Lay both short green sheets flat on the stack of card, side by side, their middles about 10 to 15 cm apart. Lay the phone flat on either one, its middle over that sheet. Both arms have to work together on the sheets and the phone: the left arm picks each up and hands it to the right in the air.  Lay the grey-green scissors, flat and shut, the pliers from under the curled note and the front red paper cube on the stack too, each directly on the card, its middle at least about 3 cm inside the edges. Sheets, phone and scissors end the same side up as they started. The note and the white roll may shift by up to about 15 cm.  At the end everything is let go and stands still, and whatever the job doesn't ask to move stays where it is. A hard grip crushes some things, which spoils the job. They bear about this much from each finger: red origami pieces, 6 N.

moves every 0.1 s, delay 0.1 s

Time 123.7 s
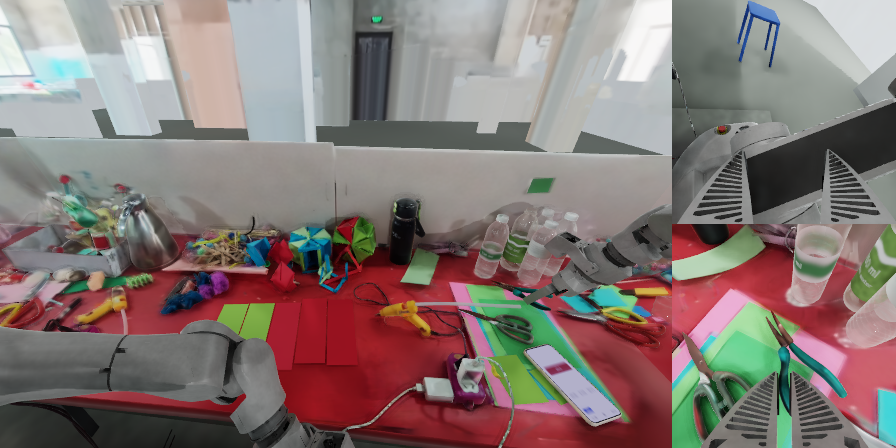C531 R637642388482590539591501541014e624529284 L508654265550569449467461414100e394552294 E500530

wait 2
R499506500
R499512501
R498515501
R497512502
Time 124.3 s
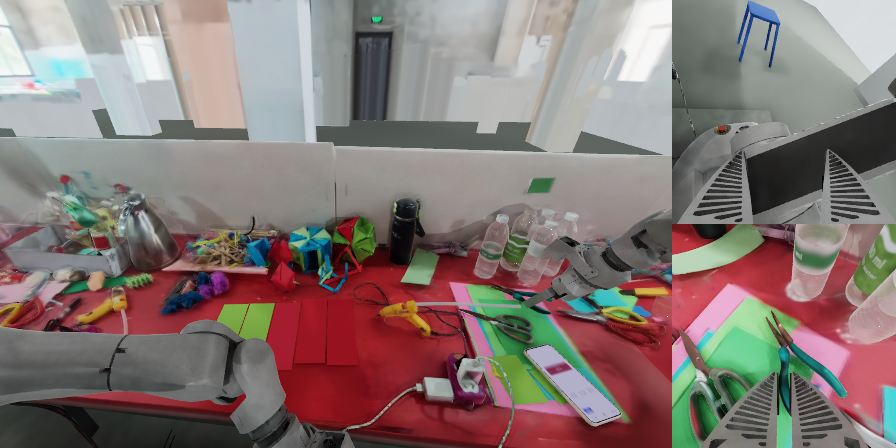C531 R637646387482591538591501541014e624530284 L508654265550569449467461414100e394552294 E500530

R498507502
R499503503
R498501504
R498501503
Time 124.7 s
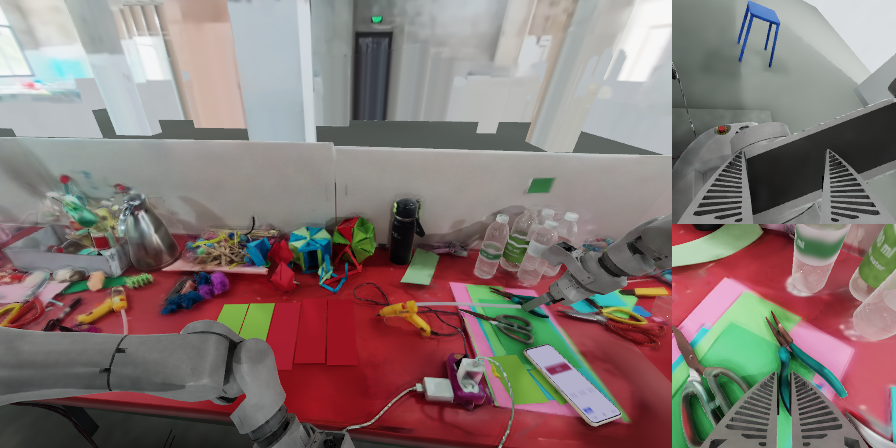C531 R637649387482591538591501541014e623532285 L508654265550569449467461414100e394552294 E500530

R498500503500500500517
R498500502500500500517
R497500501500500500515
R498500501
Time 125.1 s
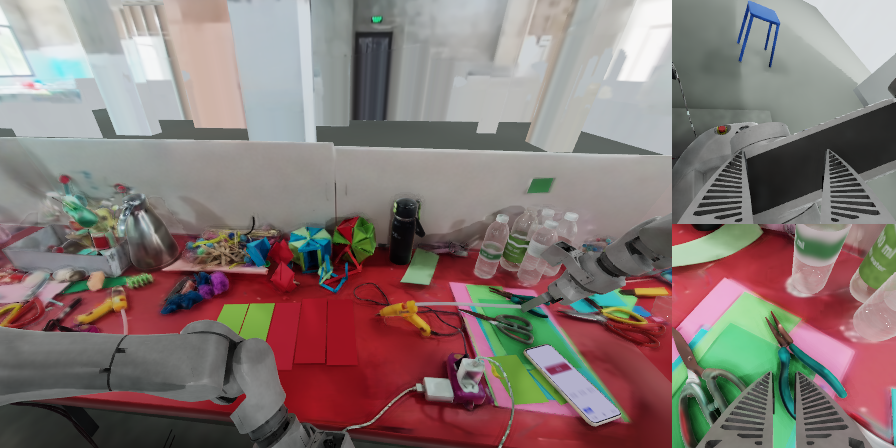C531 R637649387482591538591501541029e623532285 L508654265550569449467461414100e394552294 E500530

R498499501
R498499501
hold
R499494500
